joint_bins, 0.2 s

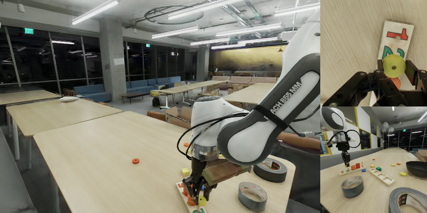R joints 15 -4 7 -150 0 147 43, 405 162 67, -1 1 -100, 36 93 0, 36. Camera 195 557 500, 69 -68 -25, -71 -71 -2

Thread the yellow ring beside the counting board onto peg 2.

128 131 128 127 127 132 129 1
